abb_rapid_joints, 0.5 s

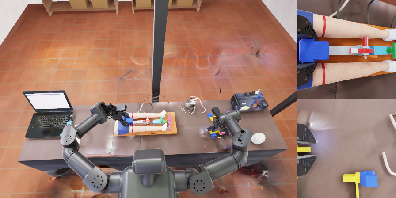R joints -120 -72 144 -75 -82 53 31, 414 -558 27, 8 13 -99, 24 -97 -11, 25. L joints -92 53 -99 -93 40 27 -57, 492 146 101, 1 -50 -87, -100 0 -1, 52. Camera -82 -1 1339, 53 -2 -84, -4 -100 0
T_ROB_R: MoveAbsJ [-119.7,-71.7,144.0,-75.1,-81.8,53.3,30.6], vmax, fine, tool0;
T_ROB_R: g_MoveTo 25.5;
T_ROB_L: MoveAbsJ [-91.8,53.4,-99.3,-92.7,40.5,27.3,-56.9], vmax, fine, tool0;
T_ROB_L: g_MoveTo 51.8;

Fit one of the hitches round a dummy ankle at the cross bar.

T_ROB_R: MoveAbsJ [-117.6,-70.8,143.7,-74.3,-82.9,52.0,29.9], vmax, fine, tool0;
T_ROB_R: g_MoveTo 9.2;
T_ROB_L: g_MoveTo 40.6;
